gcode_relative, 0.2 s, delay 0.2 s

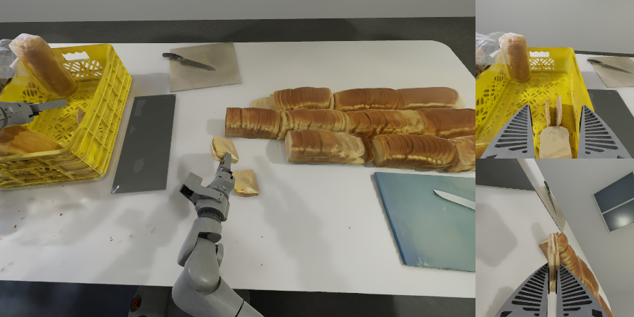R 591 -184 113, 93 -9 -35, 27 -49 83, 13. L 709 398 241, 80 10 -59, 12 -99 0, 93. Camera 226 -250 721, 51 4 -86, 3 -100 -3

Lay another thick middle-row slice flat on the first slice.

T1 G91 G1 X-18.8 Y-17.9 Z-7.6 A-8.0 B-0.6 C2.2 S11.8
T2 G91 G1 X0.0 Y0.0 Z0.0 A0.0 B0.0 C0.0 S94.7
